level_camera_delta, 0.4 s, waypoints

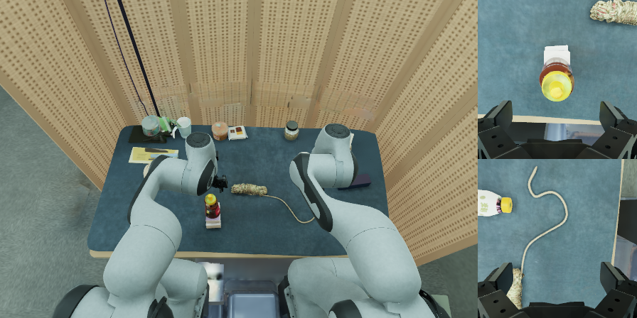R 280 916 478, 0 100 -1, 1 -1 -100, 85. L -112 941 469, 0 100 1, 100 0 3, 85. Camera 1229, 0 84 55, 100 0 0

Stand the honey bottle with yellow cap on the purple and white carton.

done
